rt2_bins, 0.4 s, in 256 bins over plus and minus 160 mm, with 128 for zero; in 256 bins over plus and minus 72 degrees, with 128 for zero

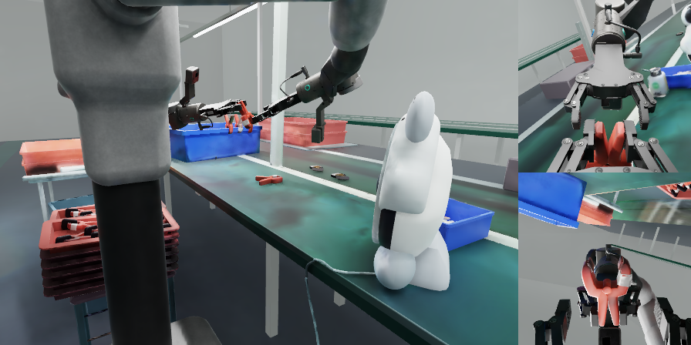R 379 98 201, -38 84 -38, -80 -51 -33, 71. L 338 151 225, 51 -85 14, -78 -53 -34, 24. Camera -93 -682 242, 50 84 -23, 86 -51 0

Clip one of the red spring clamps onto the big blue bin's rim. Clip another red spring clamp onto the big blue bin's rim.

0 139 107 104 102 134 86 0 109 189 113 134 138 157 255
